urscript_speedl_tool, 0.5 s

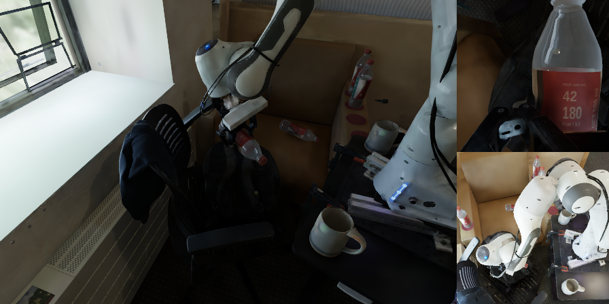R 61 554 693, 34 94 3, -80 31 -51, 62. Camera 588, 1 65 76, 100 -1 0

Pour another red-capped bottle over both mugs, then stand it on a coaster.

speedl(in_tool([0.308, 0.019, -0.092, 0.26, -0.15, 0.10]), a=5)
rq_move(193)
